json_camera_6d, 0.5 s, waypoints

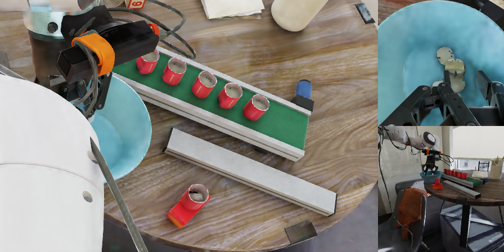R -165 17 721, -4 84 54, -69 37 -63, 42. Camera 711, 31 -43 -85
{"arm": {"position": [-0.165, 0.017, 0.721], "rotation": [0.726, 0.396, -0.562, -0.687, 0.368, -0.627], "gripper": 0.042}}

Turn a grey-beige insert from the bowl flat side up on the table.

{"arm": {"position": [-0.155, 0.015, 0.718], "rotation": [0.710, 0.371, -0.599, -0.704, 0.388, -0.594], "gripper": 0.041}}
